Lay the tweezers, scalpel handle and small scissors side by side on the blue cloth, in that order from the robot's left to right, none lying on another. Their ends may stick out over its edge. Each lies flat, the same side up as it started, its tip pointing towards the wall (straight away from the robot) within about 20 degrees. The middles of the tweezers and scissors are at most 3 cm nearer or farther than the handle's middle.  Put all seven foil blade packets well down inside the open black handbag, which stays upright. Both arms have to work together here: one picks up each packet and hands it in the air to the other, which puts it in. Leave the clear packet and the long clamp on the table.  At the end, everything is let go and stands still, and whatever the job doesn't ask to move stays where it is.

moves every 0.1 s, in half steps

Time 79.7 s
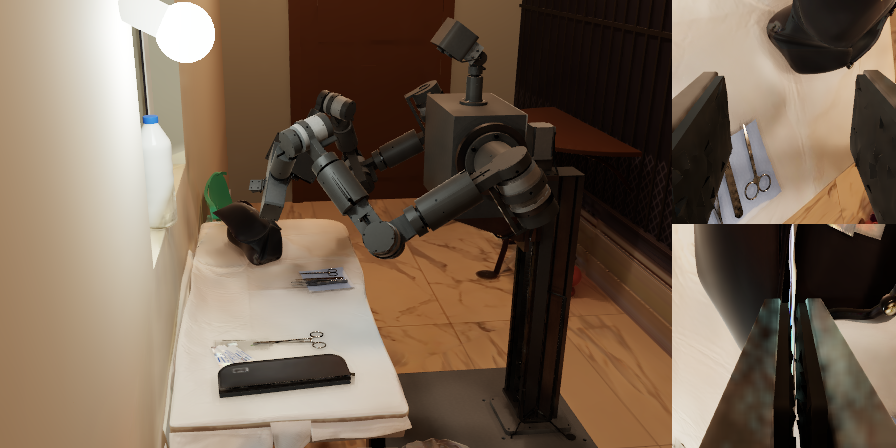C521 R456671755455585472573553543001e513660809 L457650675477567571511429570034e521640595

R511510604507528491500e510504537
R506504541502510496500e505502515
R501500508
hold
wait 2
R493512493e504504500
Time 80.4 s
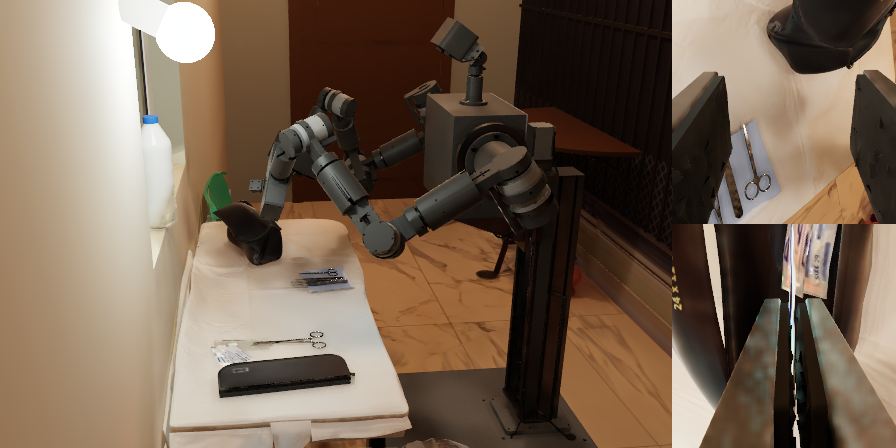C521 R457673764455587478578550538001e514661813 L457650675477567571511429570034e521640595

R472540479498500500500e510514497
R449576469496500498500e517524494
R437604465e523528492
R439614471502502500500e523528490
R452604483504500502500e523526492
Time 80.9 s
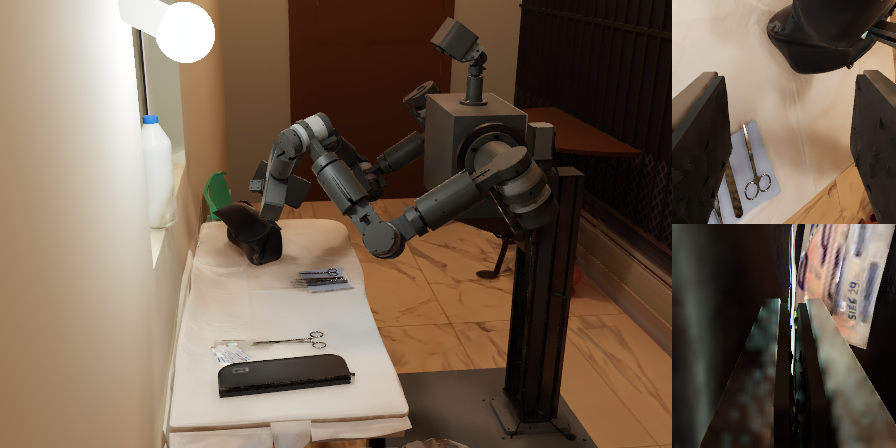C521 R442698757455587478578550538001e519666811 L457650675477567571511429570034e521640595

R473570493e517518496
R490528497e506506499
R498504500
hold
hold
hold
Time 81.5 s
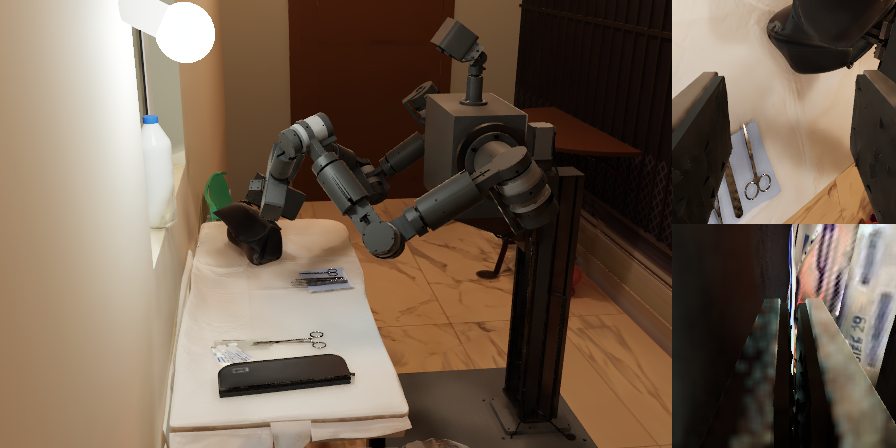C521 R441702757455587478578550538001e520668811 L457650675477567571511429570034e521640595

R500500500500500500514
R500500500500500500510
R502500500
R502498500
R521458510
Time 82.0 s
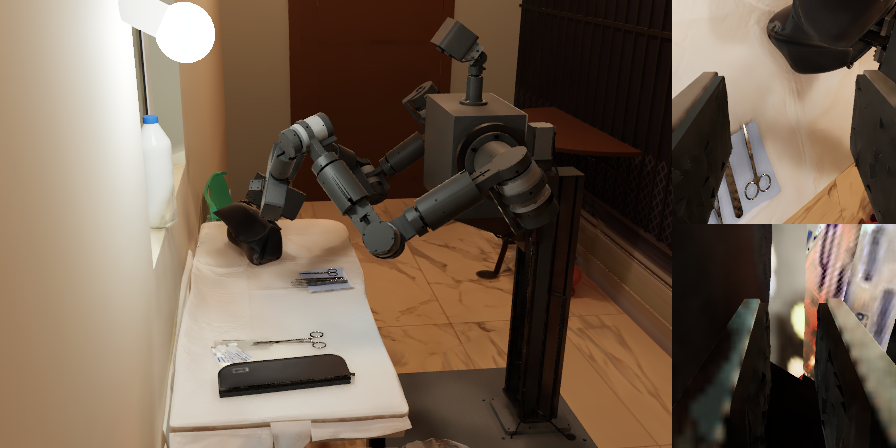C521 R443699757456587478578550539011e520667811 L457650675477567571511429570034e521640595

R542420520
R548404525
R548406525
R527446515
R506484503
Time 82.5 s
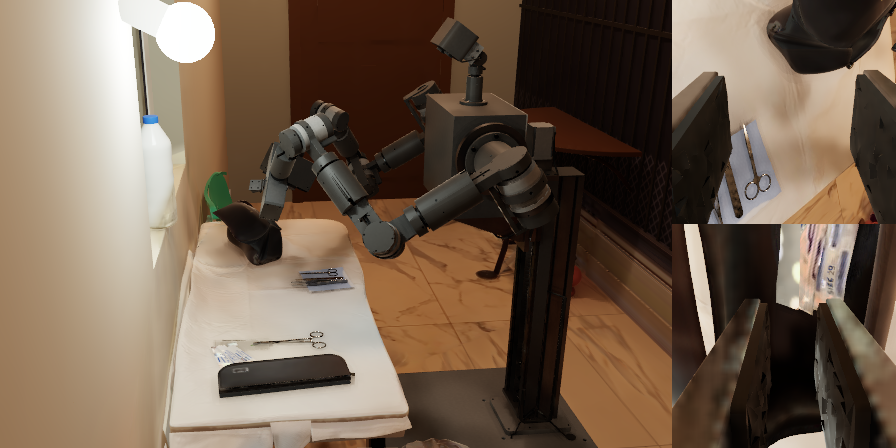C521 R451681761455586478578550538011e516663813 L457650675477567571511429570034e521640595

hold
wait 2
L498504498e502502498
L491514487495502506500e503502494
L483526470489506511500e503500486
L477538453483508512500e504498480
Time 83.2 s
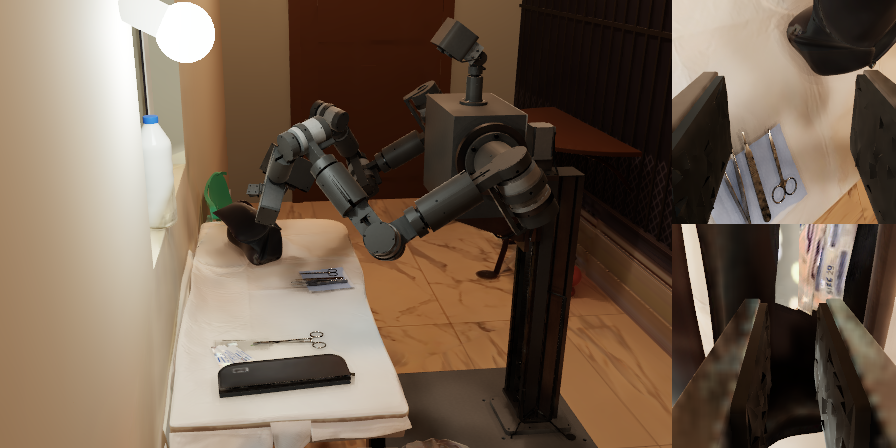C521 R451681761455586478578550538011e516663813 L455654671476570568517434573034e521640593

L472546441480510516500e505496474
L469554428476512518500e507498471
L469560414472514517500e507496469
L470562404470518517500e508494467
L471564396468520517500e510494463
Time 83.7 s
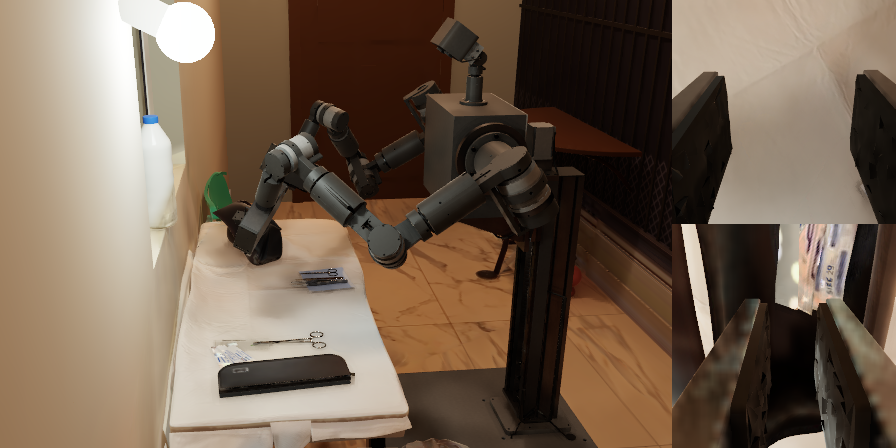C521 R451681761455586478578550538011e516663813 L447670650473580553538458582034e523639585

L475564391468520517500e510494463
L481560389468520515500e512494463
L485556390469520511500e511492467
L489550392469520509500e509490471
L494542399473520507500e509492473
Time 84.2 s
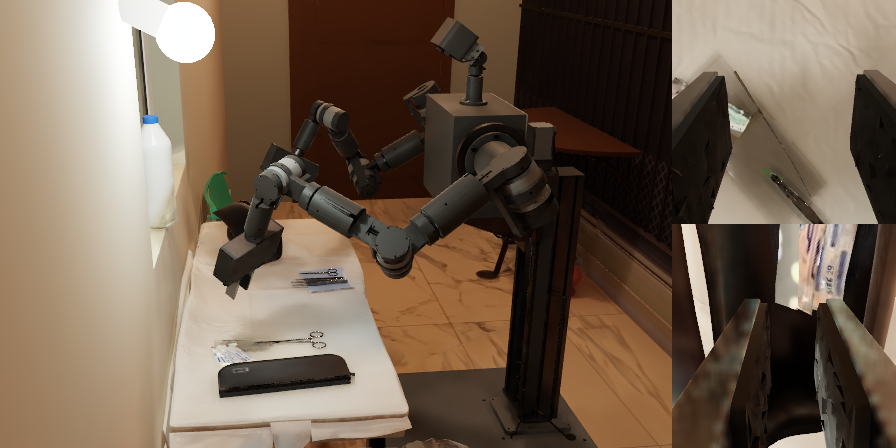C521 R451681761455586478578550538011e516663813 L443684621471590534559488580034e526638576

L497536411477518504500e509492475
L500528428482514502500e508492481
L502518446486510503500e506496485
L501510468492504501500e505498490
L499504488e500500496
